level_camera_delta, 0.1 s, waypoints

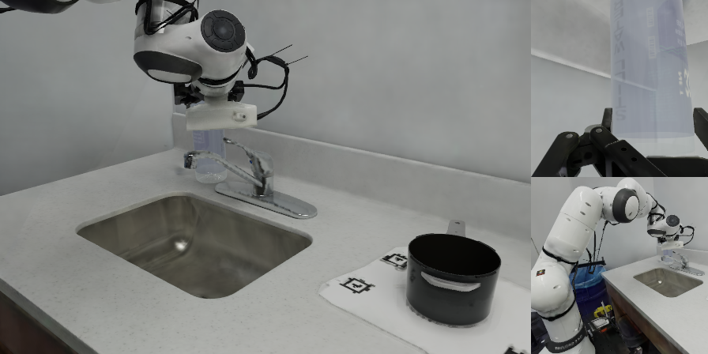R -131 203 1056, -20 49 85, -97 0 -23, 75. Camera 530, 0 33 94, 100 0 0

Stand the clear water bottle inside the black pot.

R505506514502500501450
